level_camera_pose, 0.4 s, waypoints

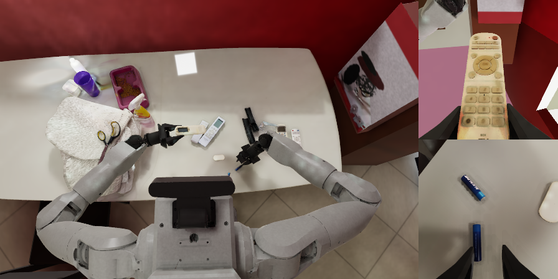R 178 1259 292, -51 78 -35, -56 0 83, 28. L -113 1045 384, 95 -23 19, -20 -1 98, 44. Camera 1302, 1 95 31, 100 -1 0
R545815323449578465444500583028 L472761346595477519480499598044

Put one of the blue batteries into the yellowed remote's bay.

R546816322448577463441499581027 L472761346595477519480499598000
